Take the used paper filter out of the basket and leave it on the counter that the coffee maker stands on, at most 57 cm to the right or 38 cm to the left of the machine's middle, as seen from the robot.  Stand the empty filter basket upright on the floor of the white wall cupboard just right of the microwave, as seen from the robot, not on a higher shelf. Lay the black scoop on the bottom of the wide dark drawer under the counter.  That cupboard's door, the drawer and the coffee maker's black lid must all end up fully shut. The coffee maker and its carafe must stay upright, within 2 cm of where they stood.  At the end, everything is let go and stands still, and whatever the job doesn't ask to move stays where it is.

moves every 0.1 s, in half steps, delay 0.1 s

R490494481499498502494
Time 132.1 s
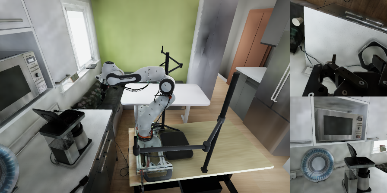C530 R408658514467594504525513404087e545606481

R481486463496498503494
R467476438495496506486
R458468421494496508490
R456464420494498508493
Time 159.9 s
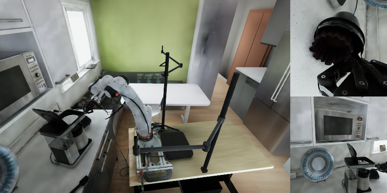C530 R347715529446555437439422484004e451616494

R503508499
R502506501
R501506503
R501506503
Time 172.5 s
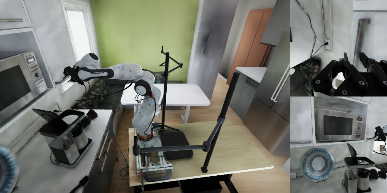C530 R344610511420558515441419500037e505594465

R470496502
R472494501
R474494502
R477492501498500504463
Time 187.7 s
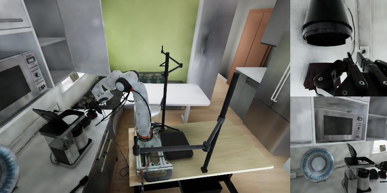C530 R352707536419557490442420513020e473600484

hold
hold
hold
hold
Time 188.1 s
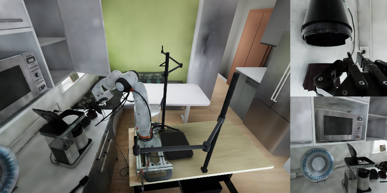C530 R351707535418557490442419513020e473600484

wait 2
R485510490498494499500
R471518482498488499500
R466524480498484499500
R466528480501484498500
R470528480502486496500
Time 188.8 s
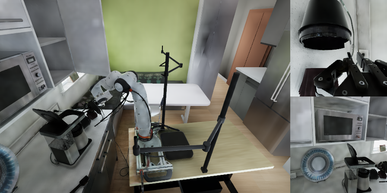C530 R348708533418556486443419512020e471601484

R474524480502488496500
R479518480502488496500
R484514483502490496500
R489510483501492498500
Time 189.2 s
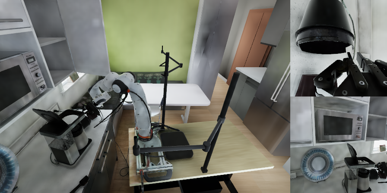C530 R345711531419556483442419509020e467603484

R491510482501494498500
R492508480
R492508477
R493506483
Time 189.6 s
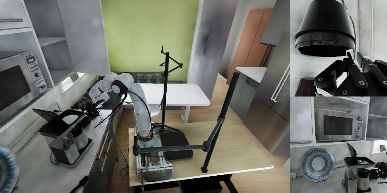C530 R343712528419556481442419508020e465604484

R496504491
R497504496
R498504499
R498504499501500498480
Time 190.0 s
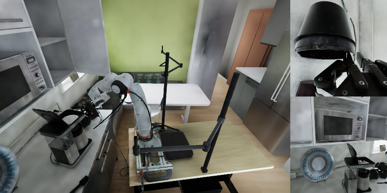C530 R343712527420556481442419507020e465604484

R498504499501500498480
R498504499501500498483
R499502502501500498493
hold
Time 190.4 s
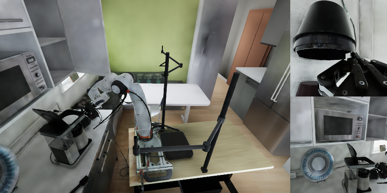C530 R343713526420556480442419507004e465604484

R503502504
R503502504
R503502504
hold
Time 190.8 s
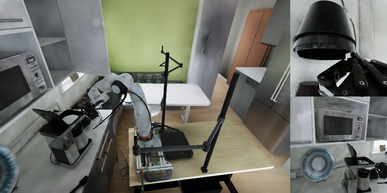C530 R342713526420556480442419507004e465604484

hold
hold
hold
hold
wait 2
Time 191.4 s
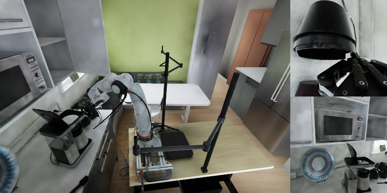C530 R343713527420557481441419507004e465604484

R500478496
R497454492
R501424485506498501496
R502394474514494503496
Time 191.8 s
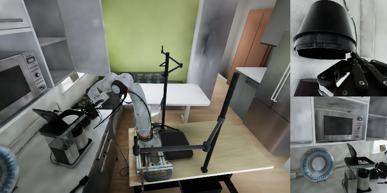C530 R343712527421559481440420505004e466603484

R510386464526490507496
R518390457534486509496
R528404451538484509496
R537420452544480507496
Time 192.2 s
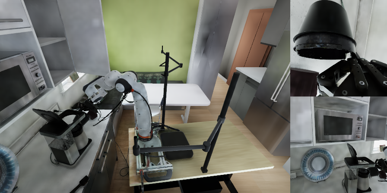C530 R341698526421560488441420490004e473600482

R544430455546476506496
R549434458546474506496
R561444466544472503496
R571452472542468502496
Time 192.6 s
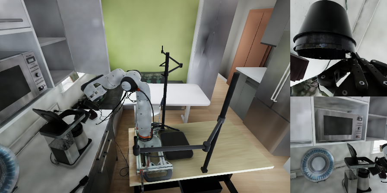C530 R345689522421561495444425465004e482597480

R584466481538464500496
R597476488536460496496
R600466490536458496496
R599452489533456497496
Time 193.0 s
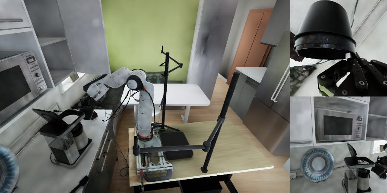C530 R353684523423564497450437440004e492595480

R577410477531460501496
R560378464525462504496
R541354452521468507496
R530346448519470508496
